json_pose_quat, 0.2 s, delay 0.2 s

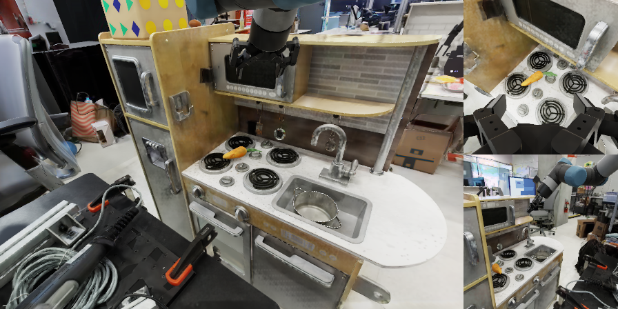R 673 -20 432, 42 46 -79, 69 -72 -5, 85. Camera 195 -331 571, 63 55 -54, 63 -78 -5
{"arm": {"position": [0.673, -0.020, 0.432], "rotation": [0.145, -0.879, -0.345, -0.294], "gripper": 0.085}}

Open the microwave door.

{"arm": {"position": [0.740, -0.040, 0.401], "rotation": [0.205, -0.802, -0.449, -0.337]}}
